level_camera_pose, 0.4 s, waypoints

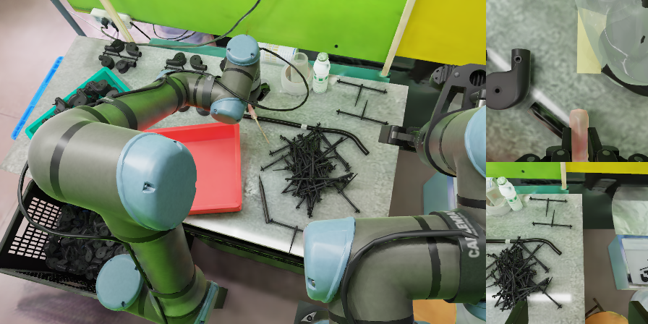R 222 545 251, 13 89 44, 96 0 -28, 88. L -113 906 576, -8 98 16, 91 0 41, 17. Camera 957, -13 91 39, 99 15 0
R555636313513589544596500472088 L472726394492598516591500541017

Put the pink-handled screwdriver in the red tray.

L472718394488598515578500562000
